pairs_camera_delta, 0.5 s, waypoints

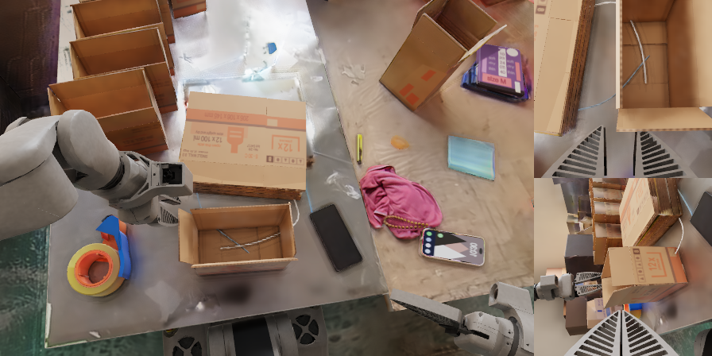R 242 218 666, -90 -32 30, 13 46 88, 0. L -186 67 724, 15 32 94, 8 94 -33, 31. Camera 903, 9 -37 -92

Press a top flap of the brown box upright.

R: position x=+0 y=+0 z=+0 rotation rx=+0.0 ry=+0.0 rz=+0.1 | L: position x=+6 y=-1 z=+0 rotation rx=+0.0 ry=+0.0 rz=-0.4 grip=+1
